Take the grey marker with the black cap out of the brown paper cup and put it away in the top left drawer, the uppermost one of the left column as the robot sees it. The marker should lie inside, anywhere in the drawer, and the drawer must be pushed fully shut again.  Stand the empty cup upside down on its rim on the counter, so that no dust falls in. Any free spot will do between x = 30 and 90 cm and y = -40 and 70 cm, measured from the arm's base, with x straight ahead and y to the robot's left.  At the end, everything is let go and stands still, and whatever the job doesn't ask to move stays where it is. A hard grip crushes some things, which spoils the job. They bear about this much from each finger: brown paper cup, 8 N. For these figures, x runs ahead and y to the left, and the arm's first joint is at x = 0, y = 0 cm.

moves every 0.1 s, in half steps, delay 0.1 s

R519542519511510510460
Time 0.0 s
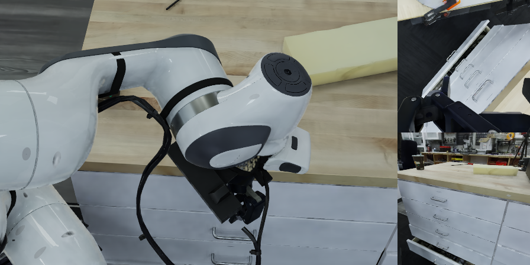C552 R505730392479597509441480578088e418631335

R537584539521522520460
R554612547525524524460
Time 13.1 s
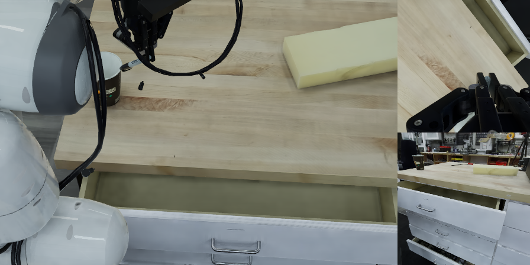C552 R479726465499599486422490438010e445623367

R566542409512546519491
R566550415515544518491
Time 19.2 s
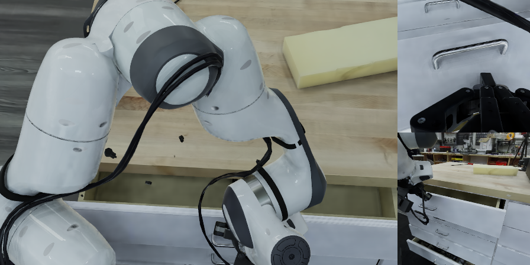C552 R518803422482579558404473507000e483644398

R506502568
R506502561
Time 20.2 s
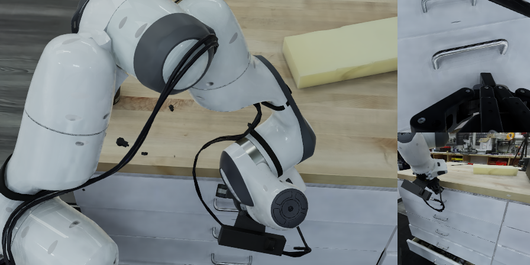C552 R520803443482579559404473507001e480646405

R501502522
R501502515
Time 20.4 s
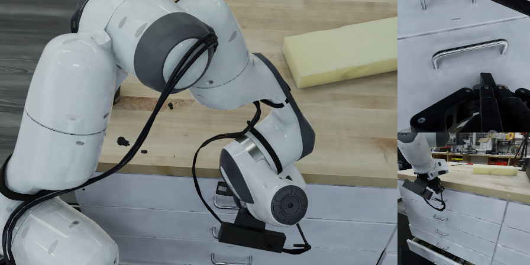C552 R520803444482579559404473507001e480646405

R502500513
R502500513
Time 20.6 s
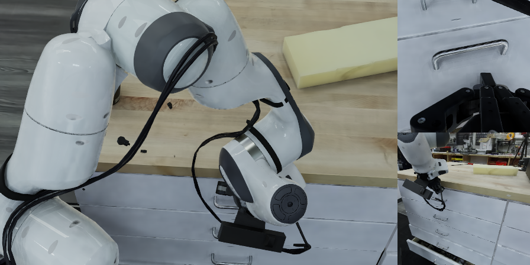C552 R520803444482579558404473507001e480646405

R502500513
R502500513
R502500513
R502500513
R502500513
R500476483
R498452453
R495416441497504501500
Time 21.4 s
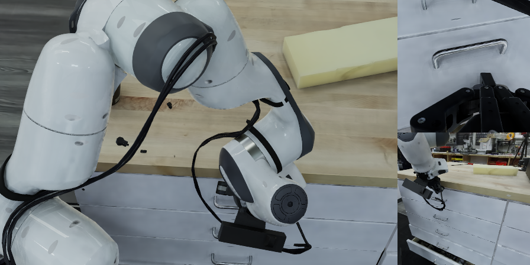C552 R520801442482579558404473507001e479644403

R495400454495506502500
R492390480490508503500
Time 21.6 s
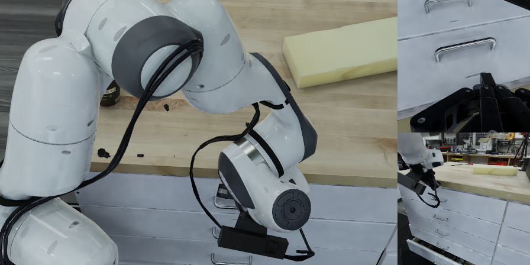C552 R520788435484580558404473510001e472635392

R490388486488510504500
R486398493485516507500
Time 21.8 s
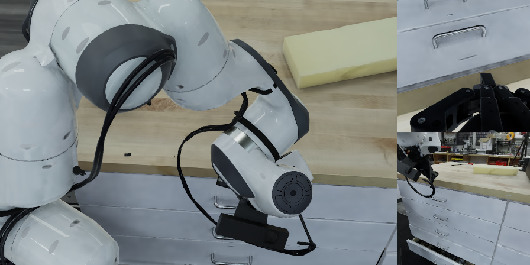C552 R520780435485581556405472514001e466630384

R481410500481520510500
R470438513473526516540
